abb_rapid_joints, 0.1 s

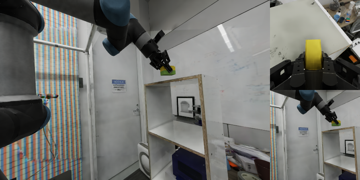R joints -205 -92 110 -147 -88 -2, 598 -123 349, 59 -24 -77, -38 -92 -1, 30. Camera 215 -374 244, 58 81 4, 81 -58 -6
MoveAbsJ [-205.1,-92.0,109.6,-147.4,-88.3,-1.7], vmax, fine, tool0;
g_MoveTo 29.6;

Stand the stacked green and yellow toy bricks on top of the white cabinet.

MoveAbsJ [-200.6,-82.3,101.6,-149.1,-91.1,1.7], vmax, fine, tool0;
g_MoveTo 0.2;
